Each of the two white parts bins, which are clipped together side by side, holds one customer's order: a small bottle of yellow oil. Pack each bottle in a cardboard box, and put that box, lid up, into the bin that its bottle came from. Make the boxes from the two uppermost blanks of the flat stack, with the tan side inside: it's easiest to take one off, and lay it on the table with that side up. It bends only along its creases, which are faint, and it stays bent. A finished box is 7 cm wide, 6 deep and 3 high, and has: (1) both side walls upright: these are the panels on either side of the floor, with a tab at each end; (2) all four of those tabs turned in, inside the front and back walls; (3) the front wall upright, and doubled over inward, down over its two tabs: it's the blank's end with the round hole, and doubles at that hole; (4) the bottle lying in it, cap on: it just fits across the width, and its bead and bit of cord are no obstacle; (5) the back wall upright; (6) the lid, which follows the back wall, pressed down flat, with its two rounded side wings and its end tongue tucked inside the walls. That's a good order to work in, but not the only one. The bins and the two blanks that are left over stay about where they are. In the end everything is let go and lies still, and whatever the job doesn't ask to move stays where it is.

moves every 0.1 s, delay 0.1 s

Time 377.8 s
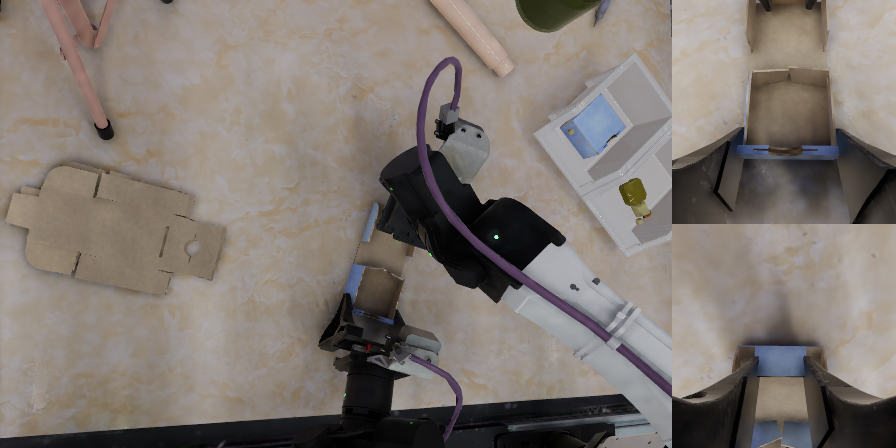C576 R563671265511592538596501471035 L553671234527536589595502470071

R502501502
R502501502
R502501502
R502501501
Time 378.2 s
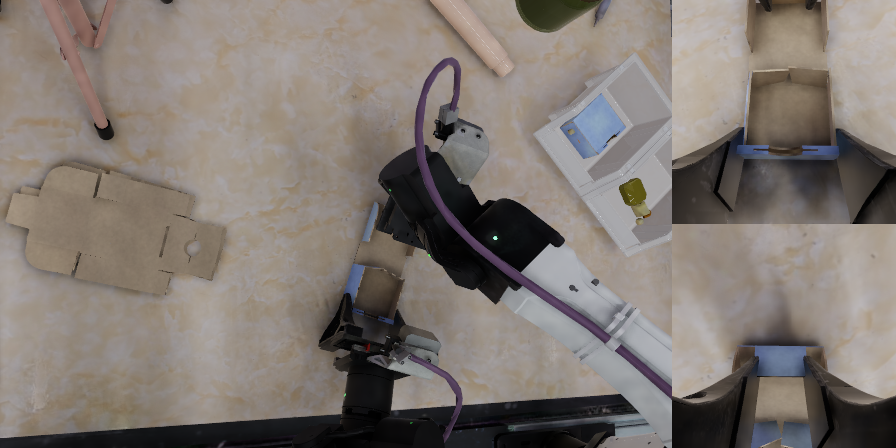C576 R563671265511591539596500471035 L553671234527536589596502470071

R501501501501501499514
R501502501
R501502501
R500502500500500500492
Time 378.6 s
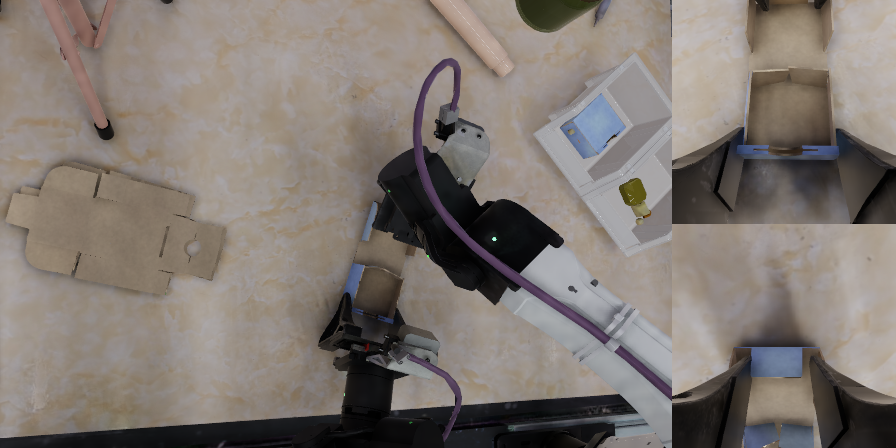C576 R563671265513591540596499471047 L553671234527536590596501471071

R499502500499500500491
R499502500499500500493
R501502499
R501502499
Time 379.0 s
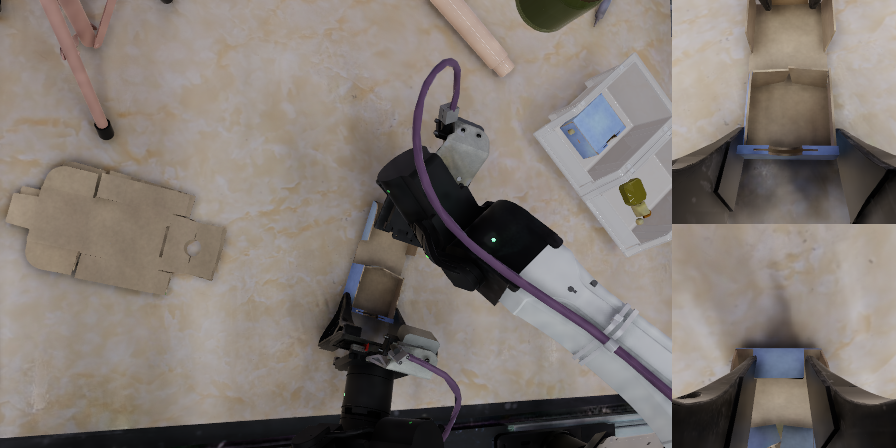C576 R563671266512590541596500471039 L553671234527535590596501471071

hold
R500502499497500501508
R499502499496500501508
R498503498488500504507
R497503499481500507500
R497503500476500509500
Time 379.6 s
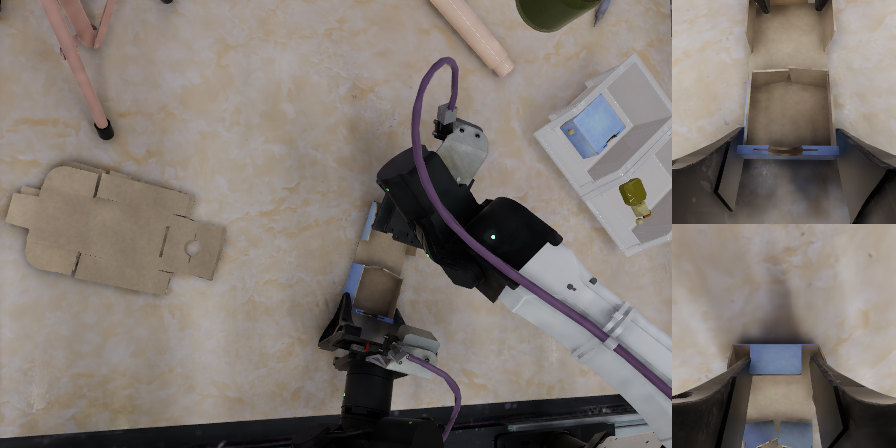C576 R563671265512592537596499471047 L553671234527535590596501471071

R500505496472500509500
R500505490470498509500
R498505485469497510500
R499503483476497508500
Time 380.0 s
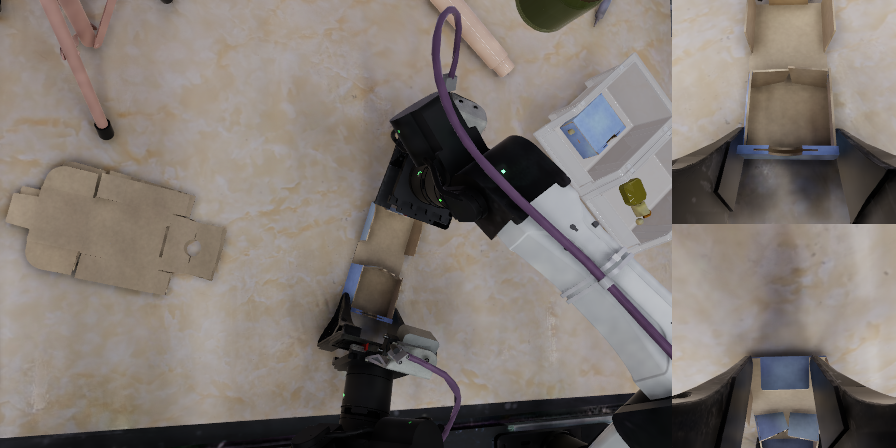C576 R562672269505599516595500468047 L553671234526536590596501471071

R500501483483497505500
R500499484489497503500
R497497491493497503500
R497498495496498503500
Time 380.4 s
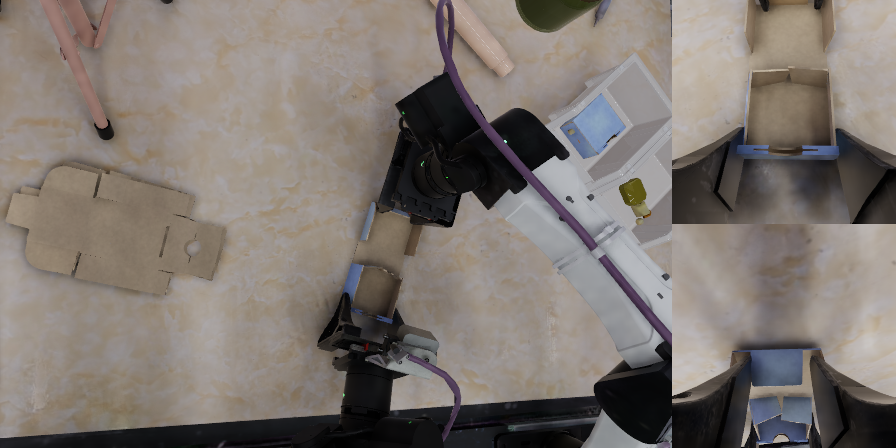C576 R563672265502600502595499469047 L553671234526536590596501471071

R497500497497498503500
R499501497497499502500
R500501498
R500501500
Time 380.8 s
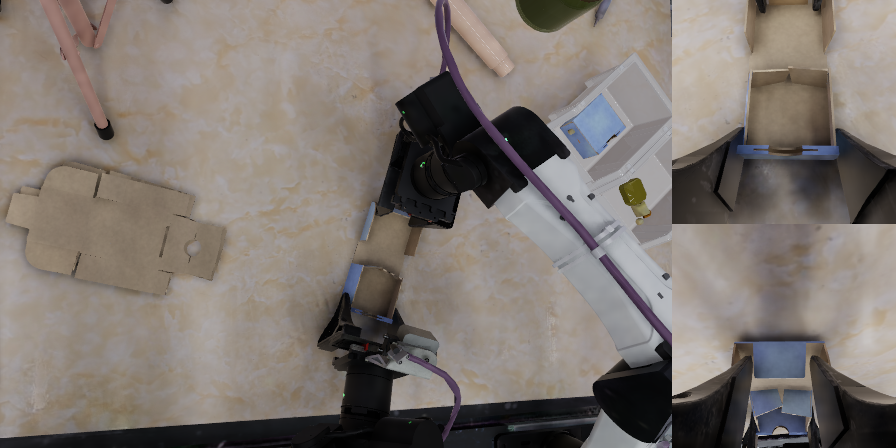C576 R562672264500600499596500470047 L553671234526536590596501471071

hold
R501499502
R501499502
hold
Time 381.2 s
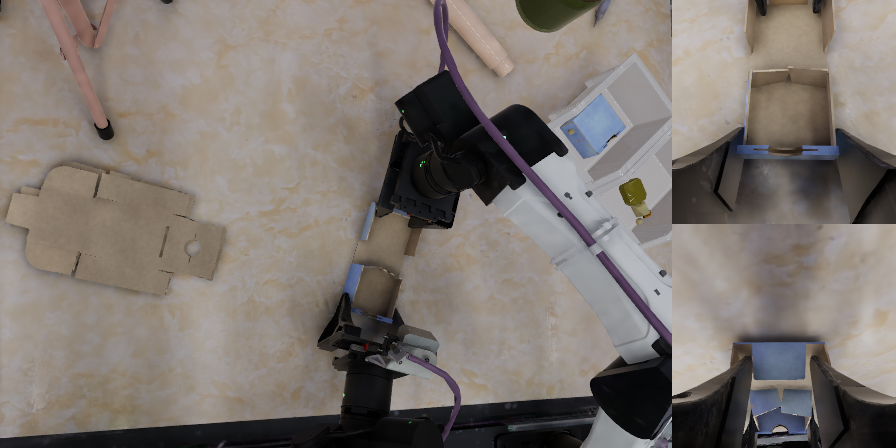C576 R562672264499600497596500470047 L553671234526536590596502471071

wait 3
R500499502
R500499503
R500499505
R501500505
R502502503500500499493
R502503500499500499493
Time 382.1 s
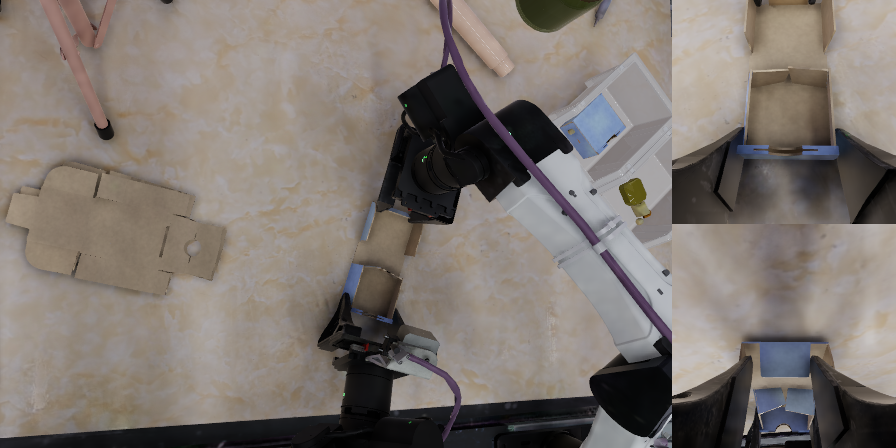C576 R562671266498600499595501470046 L553671234527536590596502471071

R502503499499500499487
R501503499499500499491
R500503500500500499494
R499503500
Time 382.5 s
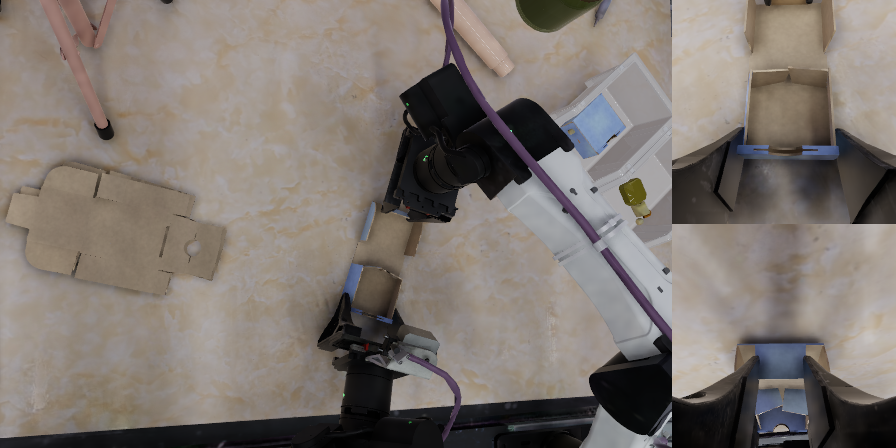C576 R562671266499600498595500470035 L553671234527536590596502471071

hold
hold
R499501500500500500489
R499501500500500500489
R499501500500500500490
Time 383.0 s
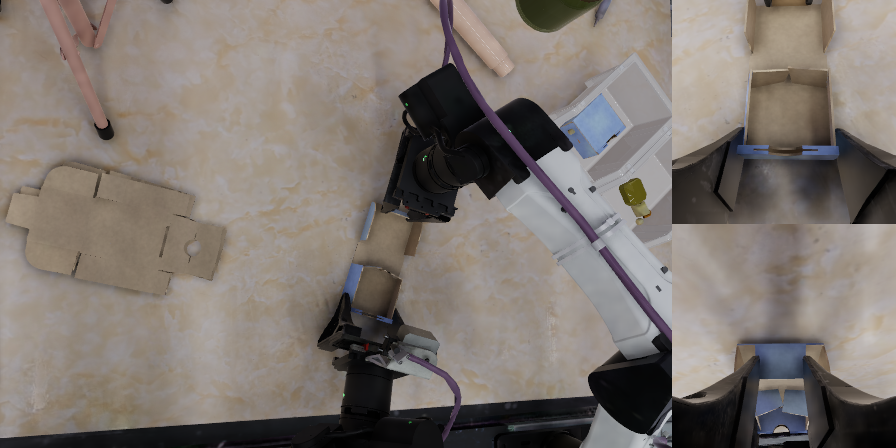C576 R562672266499600498595500470035 L553671234527536590596502471071

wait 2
R500500500506500498490
R500500500511500496490
R501496500517500495490
R501492500520500493490
R500487499523500492490
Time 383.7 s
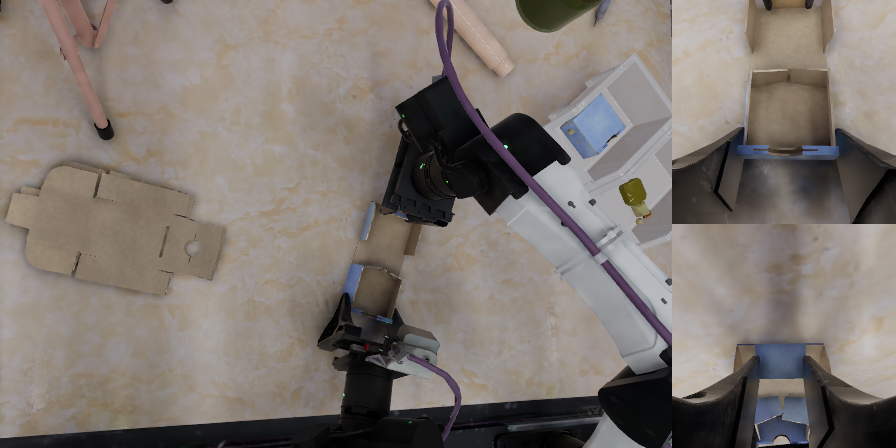C576 R562672266502600507595500470035 L553671234527536590596502471071

R500480498525500492490
R500475496528500491490
R500470495529500492490
R499469492528500492490
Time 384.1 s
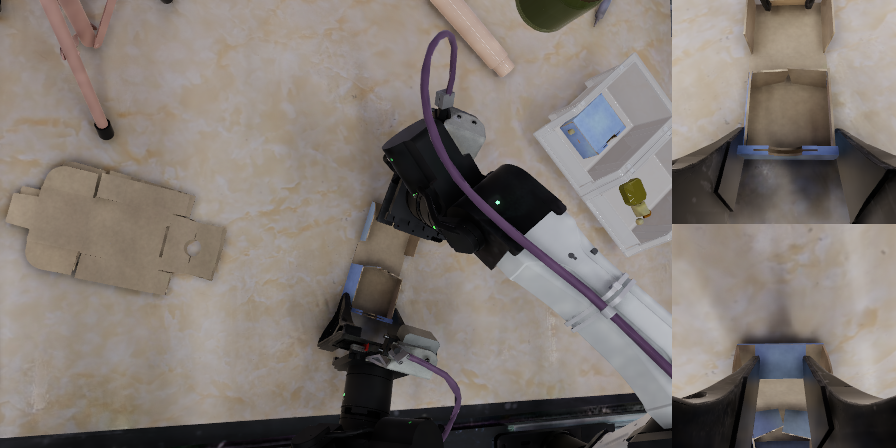C576 R562670265510595529595499470035 L553671234527536590596502471071

R499471491527500492490
R499478493519500495490
R500485495512500497490
R501490497506500499490
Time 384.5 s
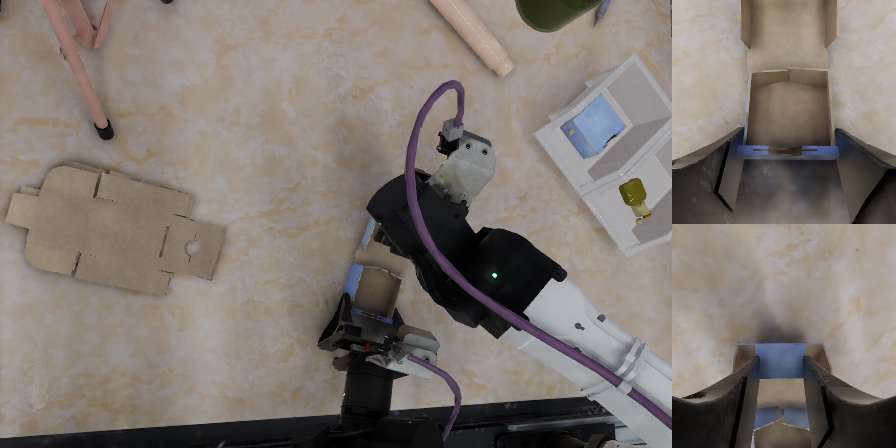C576 R561664263517585550595499470035 L553671234527536590596502471071

R502493497503500500490
R503492497503500500490
R502492497
R502492497
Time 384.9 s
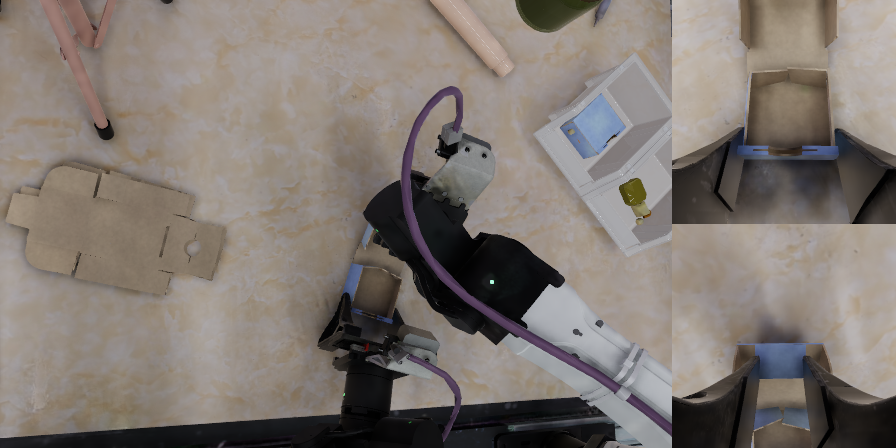C576 R561664263517584552595499470035 L553671234527536590596502471071

R501492498
R501494499
R502497500
R502499501
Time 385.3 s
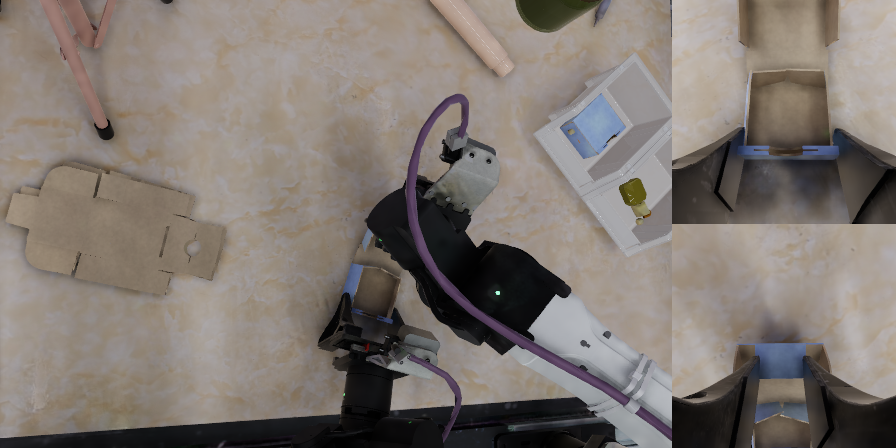C576 R561662262517583554595500470035 L553671234527536590596502471070

R502500501
R502500501
hold
R501499501500500499514
hold
R500500500500499500496
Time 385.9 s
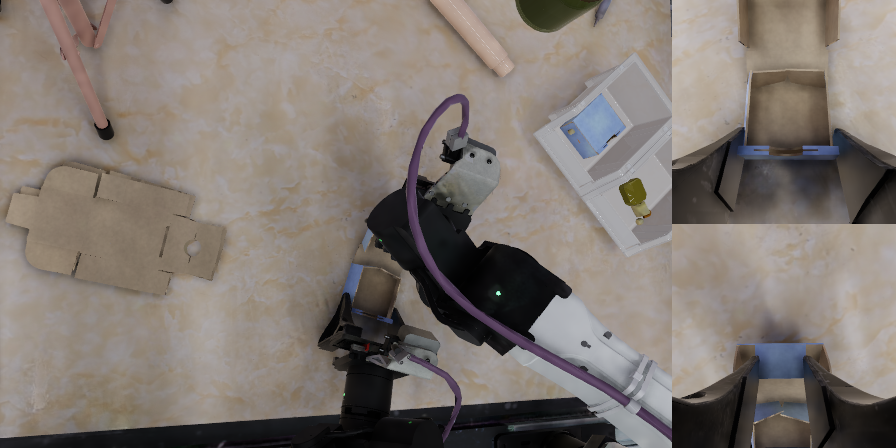C576 R561662262517583554595500470041 L553671234527536590596502471070

R500499501500500500488
R499499501500500500491
hold
hold
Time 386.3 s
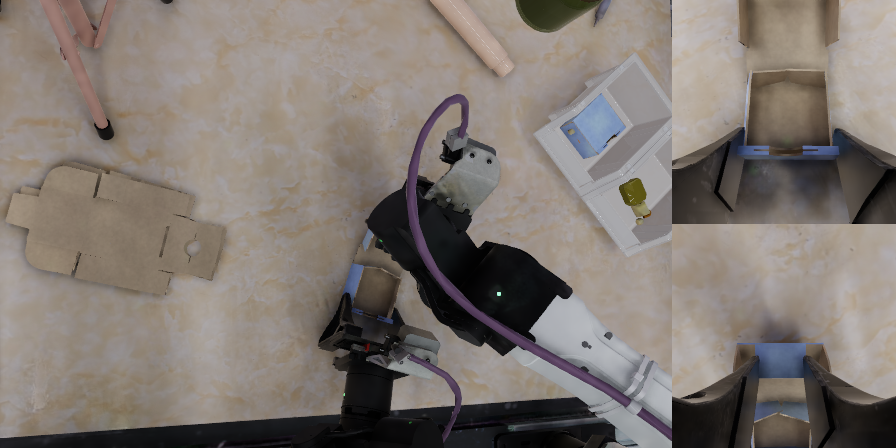C576 R561662262517583554596500471036 L553671234527536589596502471070

hold
R499500501500500500511
R499500501500500500511
R499500501500500500509
R499500502
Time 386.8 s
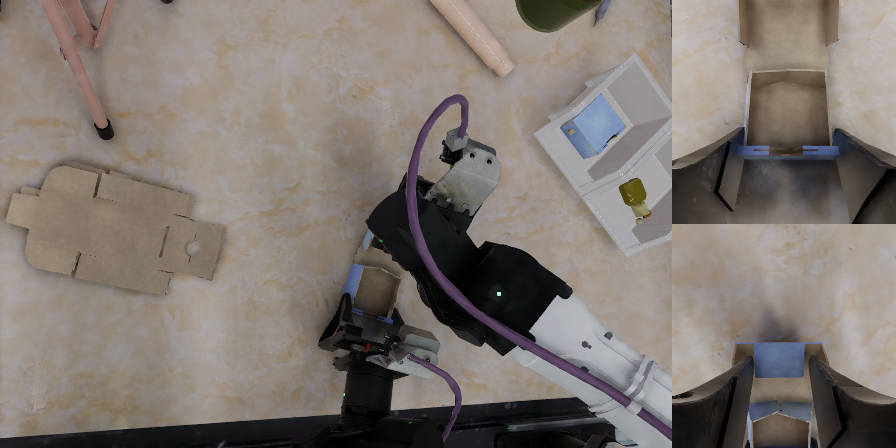C576 R561662261517583553596499471045 L553671234527536589596502471070

R498499502
R498499502
R498500502
hold
hold
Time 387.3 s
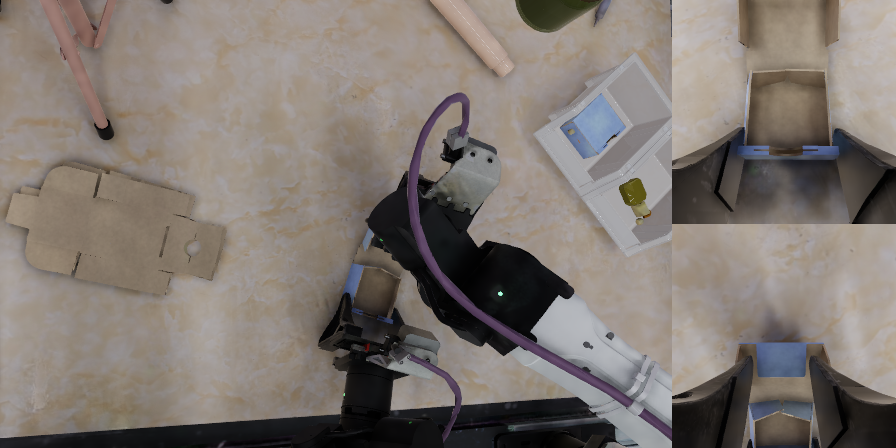C576 R561661262517583554596500471046 L553671234527536589596502471070

R500502500
R500502500
R501498500 L500500500500500500518
R501494500 L500500500500500500518
R501488500 L500500501500500500517
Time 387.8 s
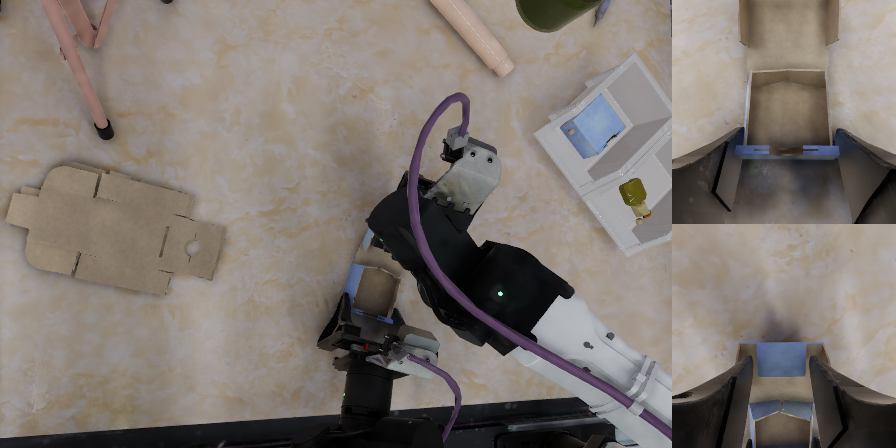C576 R561661262516583554596500471046 L553671234527536589596502471087

R501484499
R502480500
R503477501
R506474503 L500495498499500500500
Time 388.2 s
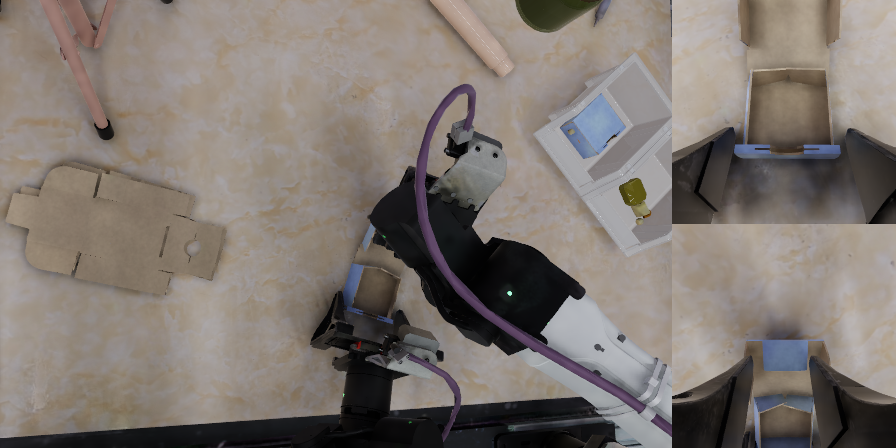C576 R560657263516583554596500471046 L553671234527536589596502471090

R510472504 L499491496498501500500
R525476504 L498481492495501501500
R538480503 L497472489492501502500
R548483502498497500500 L497472487490501502500
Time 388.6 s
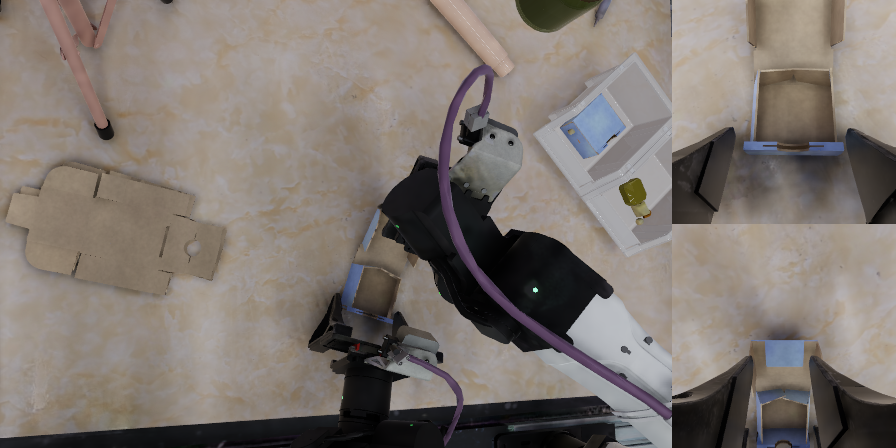C576 R562650265517582554596499471046 L551669233526538589596502471090

R551487499497494501500 L499475486489502503500
R547491498495491501500 L497484484489503505500
R542495500495488502500 L495494485490503507500
R539498501494486503505 L497496487492503505500
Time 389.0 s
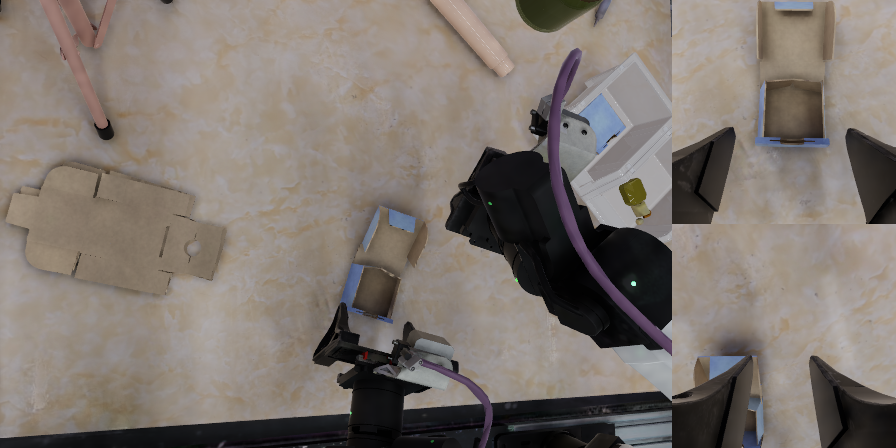C576 R580645266518583553596497472046 L550659231526544586596500472090

R539500501494485503500 L499496490493502504500
R527500500496487503500 L502496492495502502500
R526500500496486504500 L505494494497502500500
R527501500496485504500 L505495495
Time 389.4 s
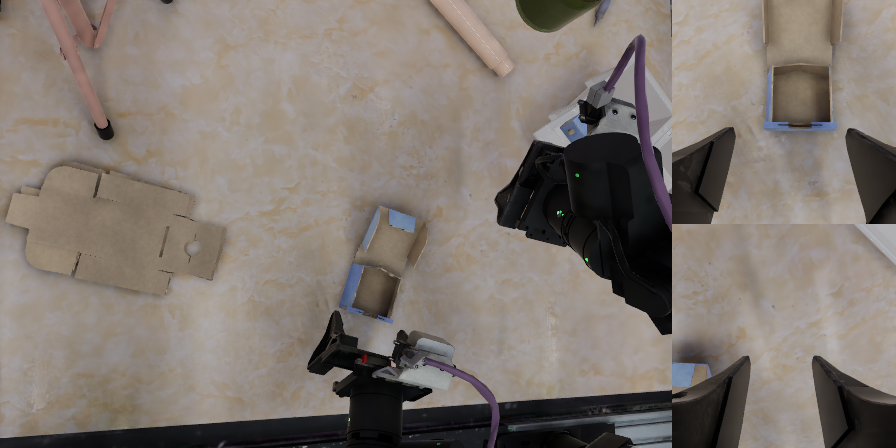C576 R593644268514586549598495480050 L548659229523550583596503471090

R535502501495485504500 L506495496
R528501501497488504500 L507494497
R526501501497486504500 L507494498499502498475
R526502500497485504500 L508494499499501498475
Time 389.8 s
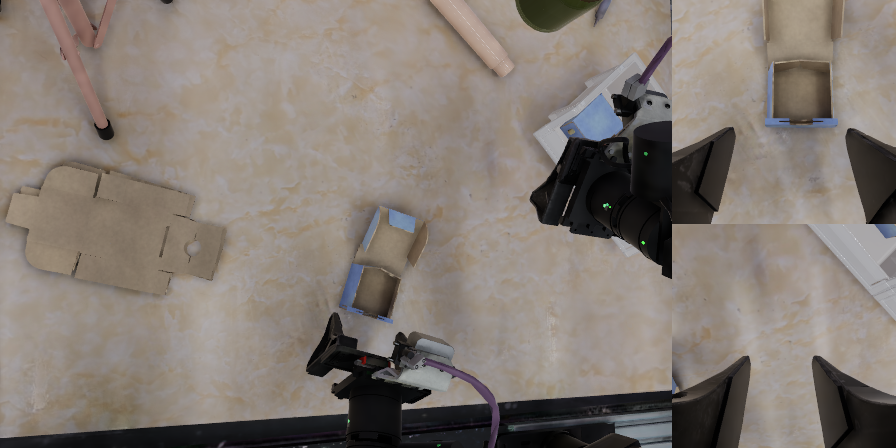C576 R605643269510588546599495489050 L548659228524551583596503471087

R533503501496484504500 L507494501499501498482
R528502500497488504500 L504496501
R526502500497486504500 L501499502500500500477
R526502500496485504500 L500499503500500500477
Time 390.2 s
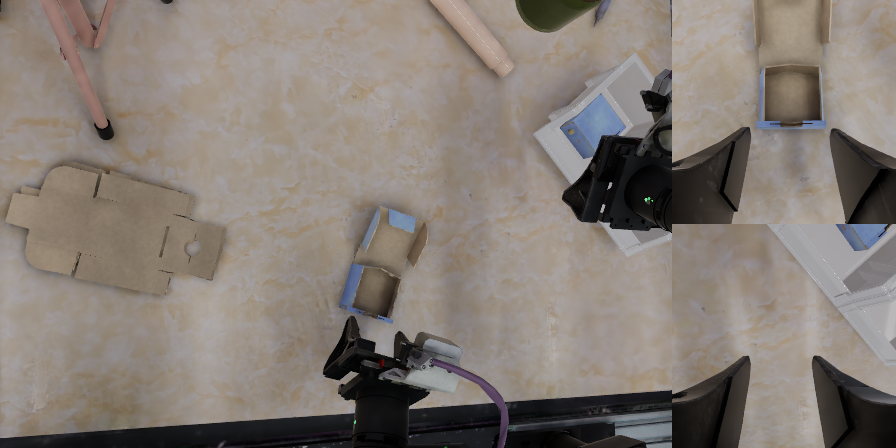C576 R617644270506590543600495497050 L550657228526551582595501470062

R533502501496484504500 L501498504500500500484
R527502502497487504500 L501498504
R526505504496486504505 L501497504500500500478
R525508504495485505505 L501498505501500500479
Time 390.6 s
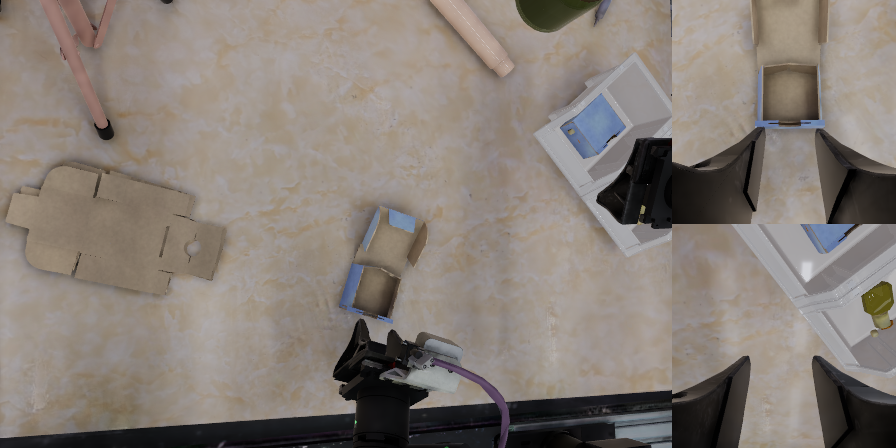C576 R629643270502591540600494506051 L550657228526552582595501469039

R533509505494484505500 L500498505500500501485
R527508504496487505500 L500498506
R525508503496486505500 L501499510497499502500
R524509503496485505500 L502501513494499503500
